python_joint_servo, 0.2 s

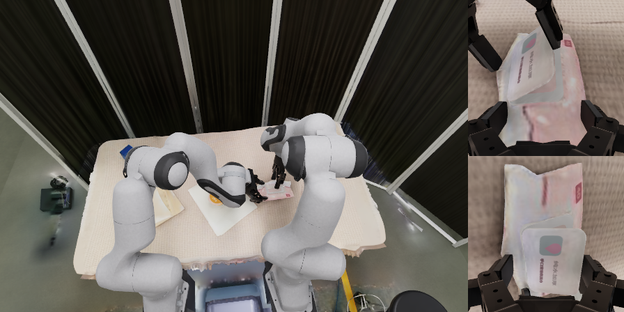R joints -22 21 14 -131 7 124 34, 411 -273 49, -42 24 -88, -90 -1 43, 66. L joints -8 40 -36 -122 -111 160 120, 385 -214 19, 3 -78 -63, -100 -2 -2, 73. Camera -193 -41 1203, 56 -3 -83, -10 -99 -3
right.servo_j([-0.393, 0.361, 0.245, -2.280, 0.121, 2.156, 0.600])
right.gripper.move(0.066)
left.servo_j([-0.145, 0.695, -0.624, -2.128, -1.939, 2.787, 2.096])
left.gripper.move(0.073)

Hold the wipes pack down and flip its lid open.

right.servo_j([-0.417, 0.256, 0.280, -2.340, 0.216, 2.321, 0.496])
left.servo_j([-0.170, 0.766, -0.598, -2.095, -1.922, 2.797, 2.109])
